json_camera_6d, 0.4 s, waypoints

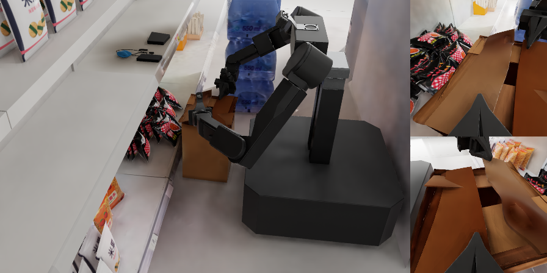R 73 -188 2114, -34 80 -50, -93 -20 31, 0. L -32 -104 1946, -14 -23 96, 99 -8 13, 0. Camera 1371, 0 -83 -56
{"right": {"position": [0.073, -0.188, 2.114], "rotation": [-0.146, -0.570, -0.808, -0.930, -0.199, 0.308], "gripper": 0.000}, "left": {"position": [-0.032, -0.104, 1.946], "rotation": [-0.050, -0.970, -0.238, 0.988, -0.083, 0.129], "gripper": 0.000}}

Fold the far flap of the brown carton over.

{"right": {"position": [0.072, -0.188, 2.114], "rotation": [-0.145, -0.571, -0.808, -0.930, -0.200, 0.308], "gripper": 0.000}, "left": {"position": [-0.025, -0.086, 1.951], "rotation": [-0.054, -0.974, -0.222, 0.988, -0.085, 0.130], "gripper": 0.000}}
